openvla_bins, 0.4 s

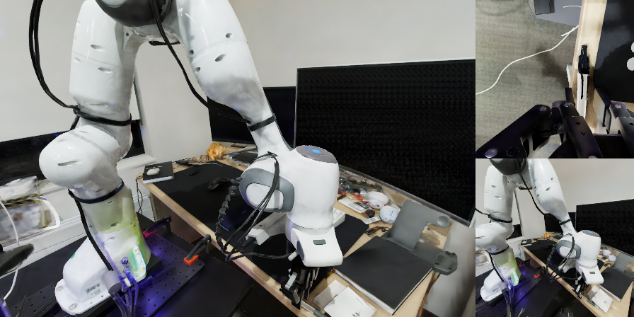R 140 313 520, 2 94 35, 69 -26 68, 28. Camera 502, -5 -93 -35

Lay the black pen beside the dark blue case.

128 128 128 128 128 128 80
